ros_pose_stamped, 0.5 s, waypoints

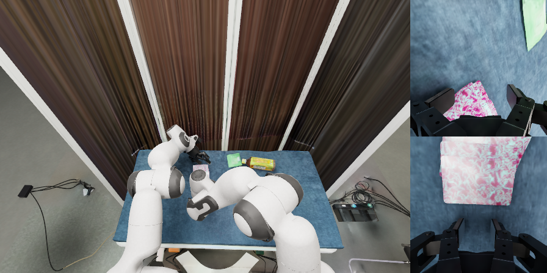R 401 92 18, -3 0 -100, 2 -100 0, 36. L 686 81 26, -22 -59 -78, -28 -72 63, 70. Camera -62 28 1162, 65 4 -76, 4 -100 -2
right_pose: {position: {x: 0.4011, y: 0.0924, z: 0.0184}, orientation: {x: 1.000, y: 0.011, z: -0.017, w: 0.001}}
right_gripper: {position: 0.0356}
left_pose: {position: {x: 0.6858, y: 0.0814, z: 0.0258}, orientation: {x: 0.927, y: -0.170, z: -0.057, w: 0.330}}
left_gripper: {position: 0.0700}

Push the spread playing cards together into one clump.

right_pose: {position: {x: 0.4029, y: 0.0942, z: -0.0063}, orientation: {x: 1.000, y: 0.011, z: -0.021, w: 0.000}}
right_gripper: {position: 0.0469}
left_pose: {position: {x: 0.6851, y: 0.0806, z: 0.0245}, orientation: {x: 0.926, y: -0.170, z: -0.059, w: 0.331}}
